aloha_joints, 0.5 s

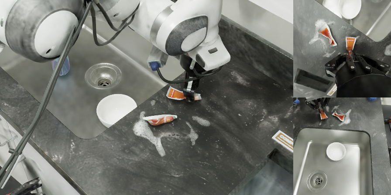R joints -4 23 -2 -115 1 138 57, 602 -67 36, -1 0 -100, 91 42 -1, 17. Camera -74 -492 924, 50 43 -75, 65 -76 0
[-0.076, 0.410, -0.036, -2.002, 0.022, 2.407, 1.003, 0.20]

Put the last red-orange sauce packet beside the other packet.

[-0.085, 0.445, -0.038, -1.985, 0.024, 2.429, 0.989, 0.00]
